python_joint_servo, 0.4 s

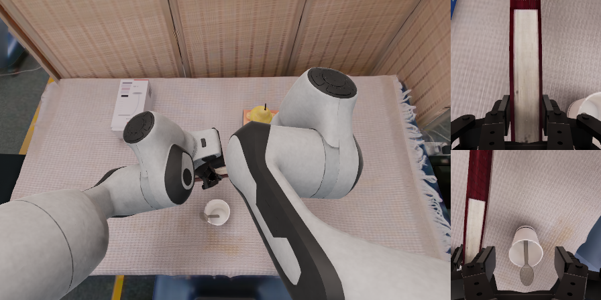R joints 25 -10 -14 -134 11 120 22, 447 -122 258, -11 20 -97, -88 -47 0, 55. L joints -40 8 15 -136 -42 152 40, 491 -7 148, 10 -37 -92, -96 -27 0, 27. Camera 238 -72 873, 41 6 -91, 9 -100 -2
right.servo_j([0.443, -0.174, -0.252, -2.335, 0.199, 2.092, 0.391])
right.gripper.move(0.055)
left.servo_j([-0.695, 0.138, 0.256, -2.366, -0.740, 2.651, 0.696])
left.gripper.move(0.027)

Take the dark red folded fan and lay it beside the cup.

left.servo_j([-0.699, -0.276, 0.160, -2.724, -0.422, 2.750, 0.140])
left.gripper.move(0.000)
